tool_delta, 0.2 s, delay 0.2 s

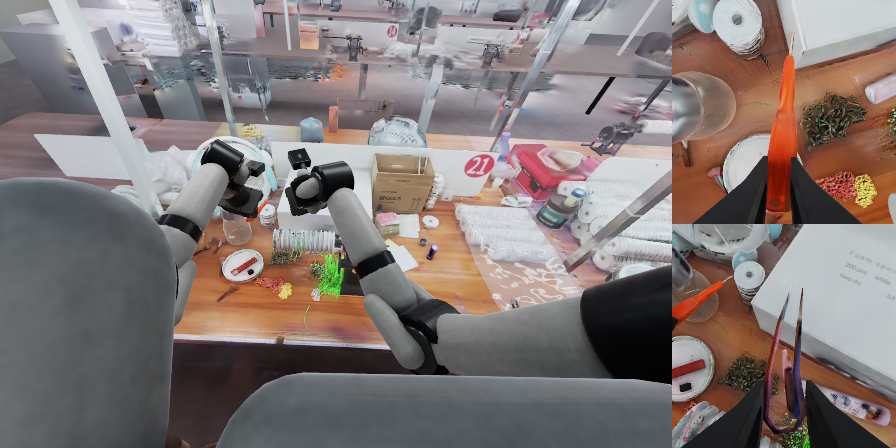R -68 460 529, -29 73 61, 90 0 43, 26. L -208 518 542, 13 93 35, 94 0 -33, 14. Base. Camera 689, 3 71 70, 100 -4 0

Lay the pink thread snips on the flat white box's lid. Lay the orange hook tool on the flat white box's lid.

R500500500500500500487 L500500500500500500486 B517490500
